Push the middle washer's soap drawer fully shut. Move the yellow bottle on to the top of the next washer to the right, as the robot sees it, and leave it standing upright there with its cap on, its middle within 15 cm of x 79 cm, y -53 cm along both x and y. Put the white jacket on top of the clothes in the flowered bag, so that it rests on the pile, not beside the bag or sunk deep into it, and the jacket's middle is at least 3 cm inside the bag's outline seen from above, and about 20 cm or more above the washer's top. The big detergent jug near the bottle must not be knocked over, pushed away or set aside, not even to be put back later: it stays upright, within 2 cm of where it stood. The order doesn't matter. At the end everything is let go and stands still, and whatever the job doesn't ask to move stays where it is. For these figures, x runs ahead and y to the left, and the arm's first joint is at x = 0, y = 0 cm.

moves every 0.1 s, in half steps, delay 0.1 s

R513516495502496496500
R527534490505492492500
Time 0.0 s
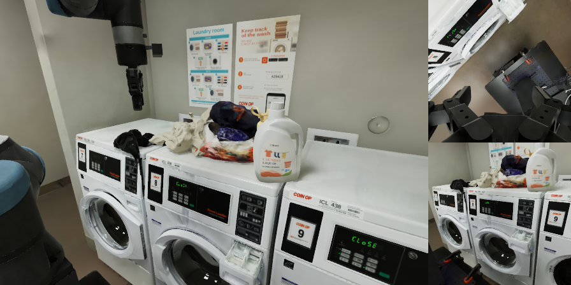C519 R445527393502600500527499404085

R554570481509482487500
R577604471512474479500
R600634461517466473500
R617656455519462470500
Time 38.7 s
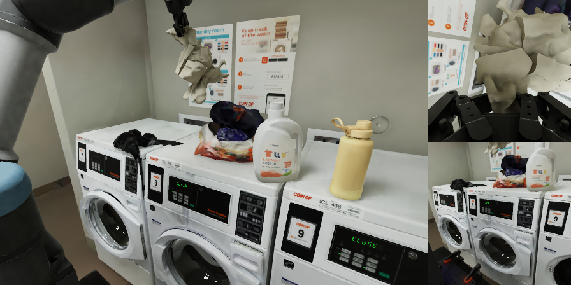C519 R464462514519582554483557420000

hold
hold
hold
hold
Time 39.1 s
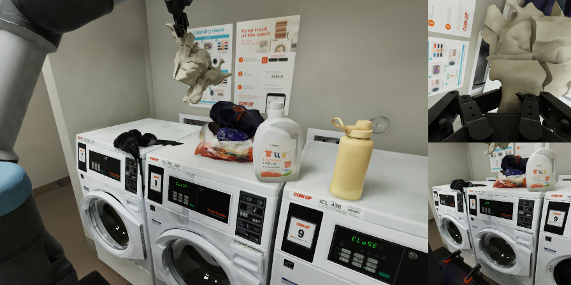C519 R465463514519582554483557420000

hold
hold
hold
hold
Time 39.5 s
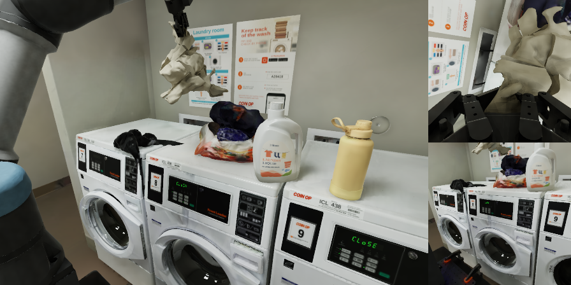C519 R465463514519582554483557420000

hold
hold
hold
hold
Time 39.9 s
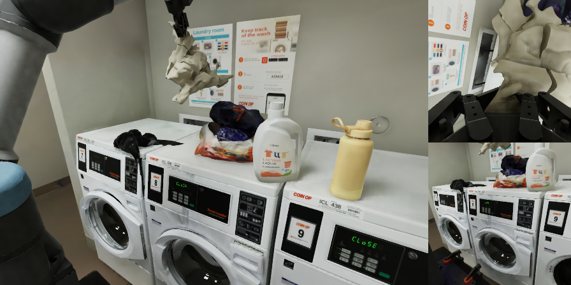C519 R465463514519582554483557420000

hold
hold
hold
hold
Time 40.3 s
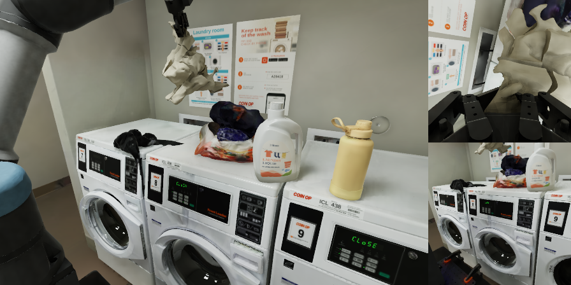C519 R465463514519582554483557420000

hold
hold
hold
hold
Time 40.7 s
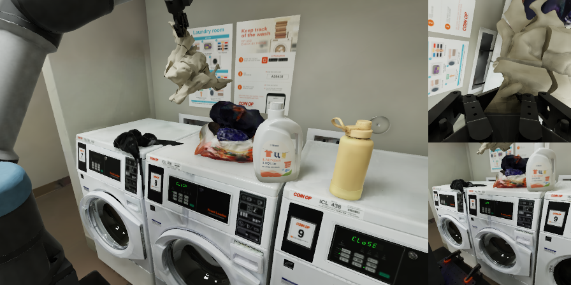C519 R465463514519582554483557420000

hold
hold
hold
hold
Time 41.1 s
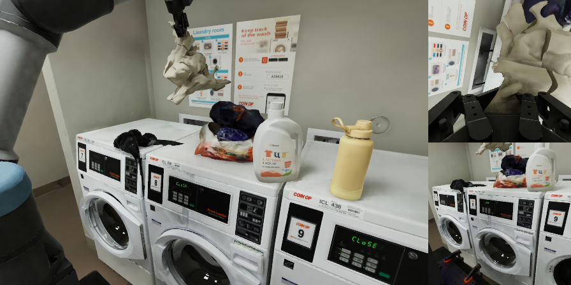C519 R465463514519582554483557420000

hold
hold
hold
hold
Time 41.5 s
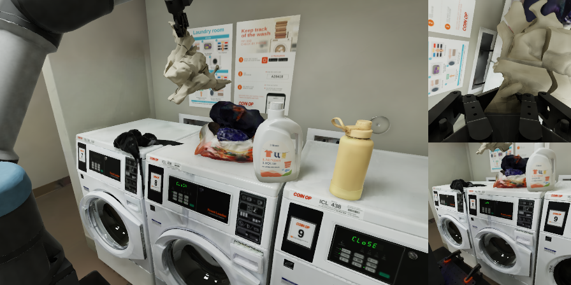C519 R465463514519582554483557420000

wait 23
R520500498
R539500494500500498500
R582502488501502494500
R620504483501504490500
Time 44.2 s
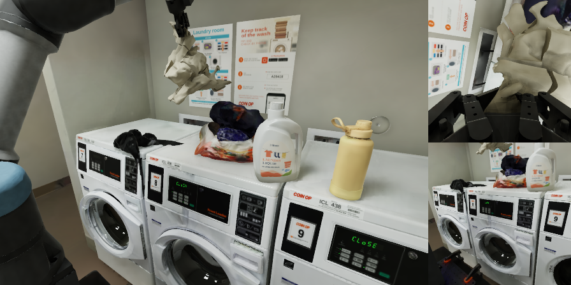C519 R466463514520582554483557420000

R659506477503506486500
R685506473503508484500
R702506469504508482500
R712506468504508480500
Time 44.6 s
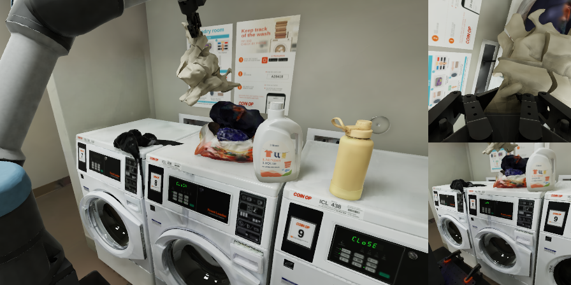C519 R483463512525580555484559421000

R706524469504508482500
R698542470501508484500
R649580478497506492500
R602612485494504497500
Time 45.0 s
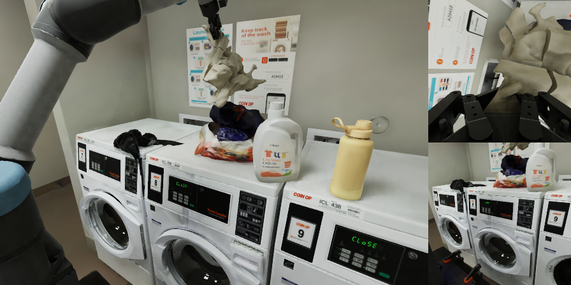C519 R507466508532577555486561422000

R547634492490502503500
R508648499487502509500
R482644504487500511500
R465634507487500513500
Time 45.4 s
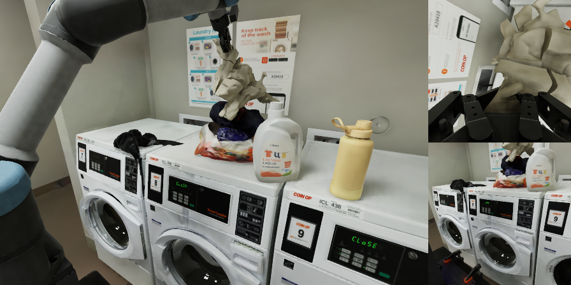C519 R516481508533579552485558420000

R455622510487500513500
R449612511487500513500
R445604511485500513500
R445600513485500513500
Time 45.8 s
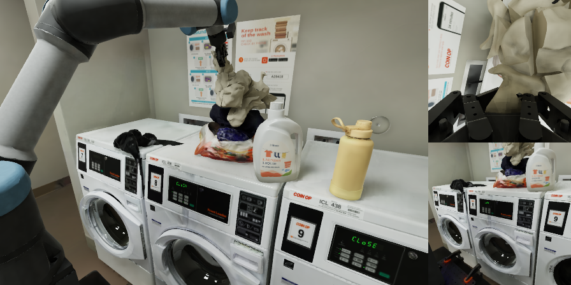C519 R511496509528583547482553417000

R445598513485500513500
R445600513485500513500
R444602515485500513500
R444604515485500513500
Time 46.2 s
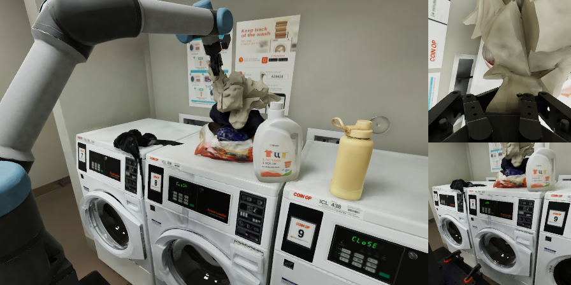C519 R505506511524587543480548414000

R447598513485500513500
R451594513487500513500
R463572509489500509500
R476552504491500507500
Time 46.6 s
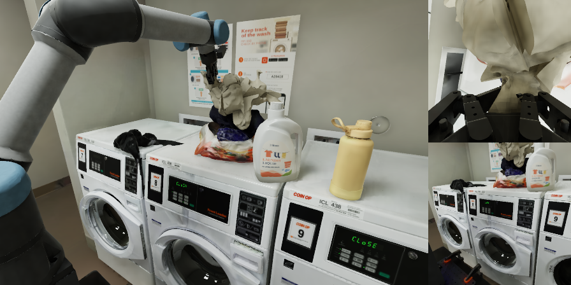C519 R499517513520590538478542412000

R486536501494500503500
R492526499
R494520497
R496518498
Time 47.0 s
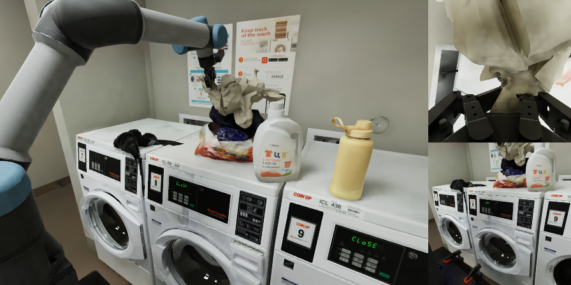C519 R497520514519591537478540411000

R496514498
R498512498
R500508498
R500504498
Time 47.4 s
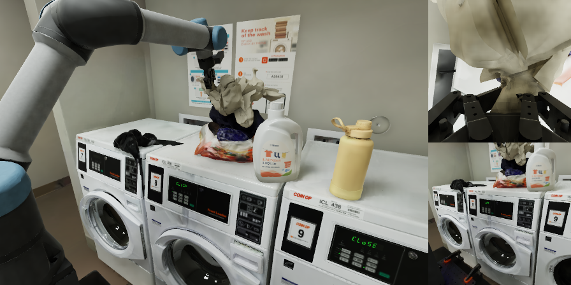C519 R496522514519592536478539411000

hold
hold
hold
hold
